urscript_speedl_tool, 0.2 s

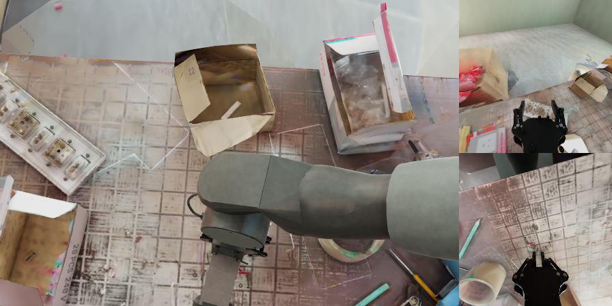R 8 932 169, 0 100 0, -95 0 30, 12. L -326 736 351, 30 56 77, 94 -2 -35, 70. Camera 949, 0 95 31, 100 0 0

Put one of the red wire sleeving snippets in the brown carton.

speedl(in_tool([0.000, -0.003, 0.032, 0.00, 0.00, 0.00]), a=5) # right
rq_move(217) # right
speedl(in_tool([0.000, 0.000, 0.000, 0.00, 0.00, 0.00]), a=5) # left
rq_move(0) # left
